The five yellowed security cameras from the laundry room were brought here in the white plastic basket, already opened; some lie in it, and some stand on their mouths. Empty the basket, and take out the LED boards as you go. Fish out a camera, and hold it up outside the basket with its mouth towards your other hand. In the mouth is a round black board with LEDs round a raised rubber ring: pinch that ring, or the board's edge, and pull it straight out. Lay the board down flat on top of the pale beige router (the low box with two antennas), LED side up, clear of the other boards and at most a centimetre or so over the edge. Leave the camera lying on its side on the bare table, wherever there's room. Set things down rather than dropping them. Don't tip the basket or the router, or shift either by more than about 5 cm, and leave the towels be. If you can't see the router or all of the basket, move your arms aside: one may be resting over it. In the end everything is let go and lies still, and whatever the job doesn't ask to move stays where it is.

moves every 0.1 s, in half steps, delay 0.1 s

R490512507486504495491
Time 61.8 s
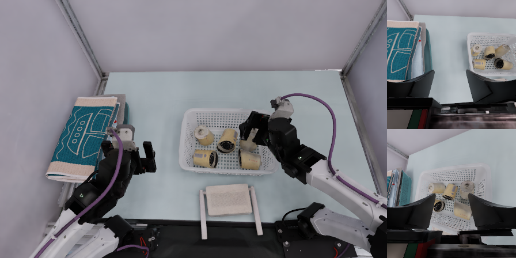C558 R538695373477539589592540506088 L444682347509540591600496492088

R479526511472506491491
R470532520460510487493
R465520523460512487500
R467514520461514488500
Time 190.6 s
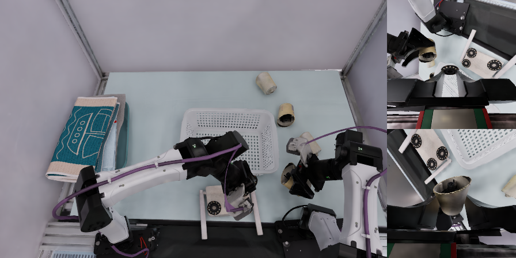C558 R566704325440577523555518581062 L528689318563574477423556469033

R576552500489500481490 L462566504518500539490
R574552502489502481490 L462564504518500539490
R578552507489502481490 L462564504518502542490
R578552510489504481490 L460566502518502542490
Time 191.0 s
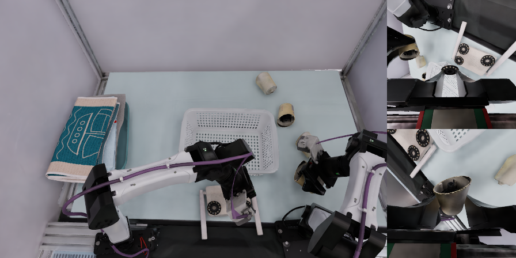C558 R578709329449583524561515578062 L526698318550584482415545472033

R578552510491506483490 L462566504518502542490
R579548513492508481490 L458564503518502542490
R579548513493508480490 L458562503518502542490
R579546513492508481490 L459560504518502542490
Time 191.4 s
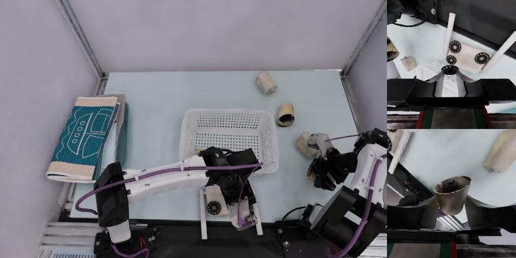C558 R591715333458587525567511573062 L523708319536592487409532474033

R582546515492510481490 L461560505518502542490
R583544516492510481490 L461560505518502542490
R584542519493510480490 L459558504518500542490
R573544516495510481490 L462554504515500539490
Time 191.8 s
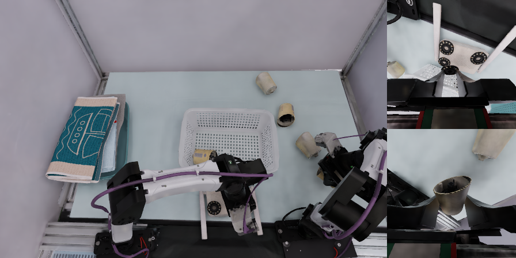C558 R602722337466591524572508569062 L522717319521597492404519477033

R560544513496508482490 L462544504513500535490
R545544507495508486490 L466534504512500530490
R531544499495506491490 L468526503512500527490
R520544490492506494490 L470520500512500524490
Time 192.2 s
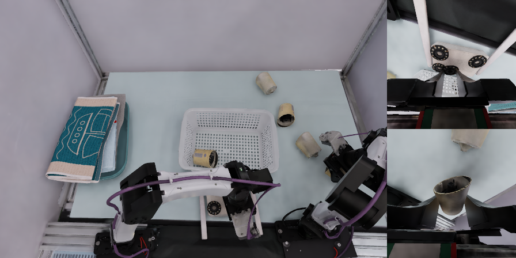C558 R612727341475593527575501566062 L520725319509599496403508479033

R508540483491504498490 L470514500509498522490
R497538478489504501490 L470514500507498518490
R492536474490504503490 L471514498505500516490
R489536471489502504490 L472512496506500515490
